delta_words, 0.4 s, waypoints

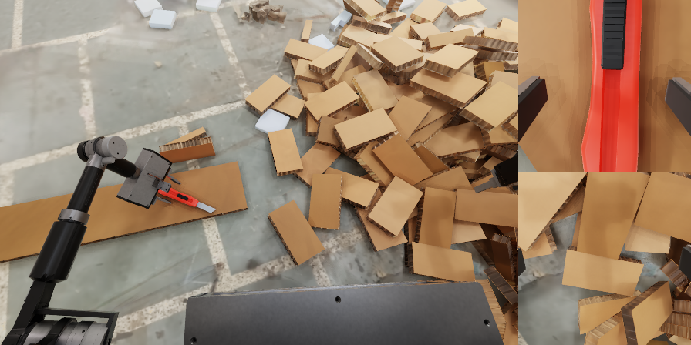R 560 508 187, 3 100 1, 100 -3 5, 82. L -275 761 258, 33 94 0, -36 12 -93, 62. Camera 822, 2 92 40, 100 -2 0

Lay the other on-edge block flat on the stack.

R tipaway 0 L left 3 up 30 tipaway 0
